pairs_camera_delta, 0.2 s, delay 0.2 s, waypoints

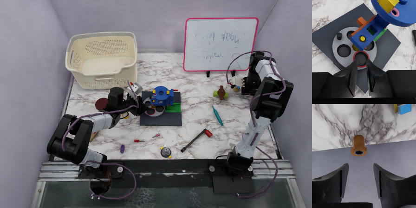R 547 -65 1025, 26 49 83, 14 -87 47, 53. L -54 12 970, 77 -24 59, 63 44 -63, 20. Camera 940, 1 -49 -87

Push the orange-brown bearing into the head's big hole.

R: position x=+4 y=+18 z=+21 rotation rx=-0.7 ry=-0.3 rz=+0.8 grip=+1 | L: position x=+0 y=+0 z=+0 rotation rx=+0.0 ry=+0.5 rz=+0.4 grip=+1
